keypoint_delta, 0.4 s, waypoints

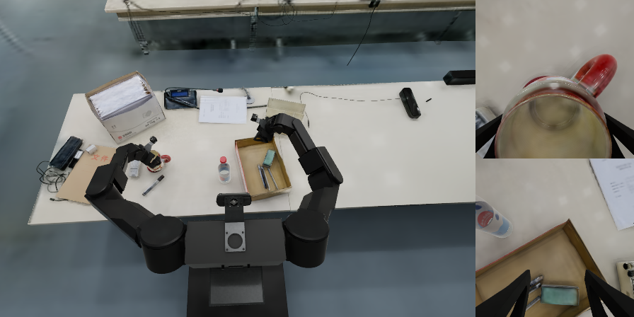R 97 1032 682, -55 82 18, 30 -1 95, 56. L -446 1188 631, 22 94 27, 81 -2 -58, 90. Camera 1275, 0 88 47, 100 0 0

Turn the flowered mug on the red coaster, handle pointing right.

R500500500501500504498500496 L489490504462502526529497478
